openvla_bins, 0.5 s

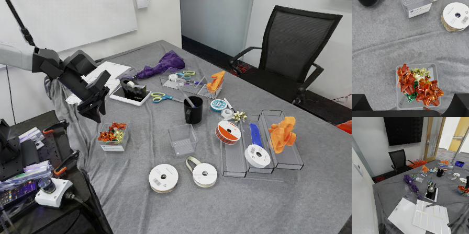R -287 -1 747, 55 65 53, -12 68 -72, 43. Camera 623, -6 -74 -67

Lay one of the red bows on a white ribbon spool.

159 149 147 144 114 133 112
